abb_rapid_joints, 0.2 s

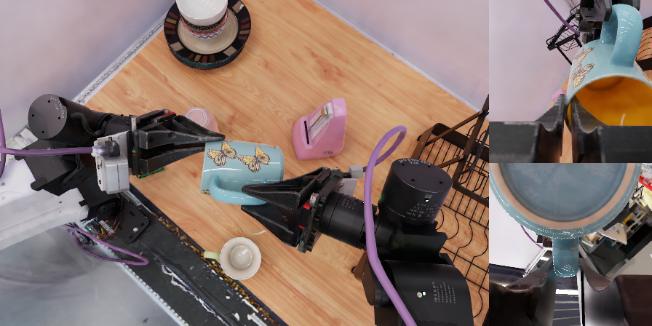R joints 36 88 84 -39 -62 100, 187 35 345, -24 91 -33, -67 -40 -63, 17. L joints -14 34 28 23 48 25, 214 131 323, 44 -88 19, -66 -46 -59, 5. Camera 132 2 763, 19 17 -97, 65 -76 0
T_ROB_R: MoveAbsJ [36.0,87.7,84.3,-38.6,-62.2,99.8], vmax, fine, tool0;
T_ROB_R: g_MoveTo 17.4;
T_ROB_L: MoveAbsJ [-14.3,33.8,27.6,23.1,48.0,24.6], vmax, fine, tool0;
T_ROB_L: g_MoveTo 5.4;

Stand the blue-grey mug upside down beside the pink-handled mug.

T_ROB_R: MoveAbsJ [36.0,87.7,84.2,-38.2,-62.2,100.1], vmax, fine, tool0;
T_ROB_R: g_MoveTo 0.0;
T_ROB_L: MoveAbsJ [-14.2,33.8,27.6,23.0,48.0,24.6], vmax, fine, tool0;
T_ROB_L: g_MoveTo 0.0;
